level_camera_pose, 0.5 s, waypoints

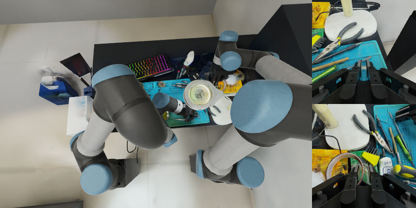R 326 826 409, 2 93 -36, -100 0 -4, 21. L 215 873 235, 73 68 -7, -9 0 -100, 9. Camera 898, -1 95 32, 100 2 0
R581706352502593464400500496021 L554718309573568493491500400009

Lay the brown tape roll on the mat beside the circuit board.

R581702353502593464400500496000 L549710309573568493491500400000
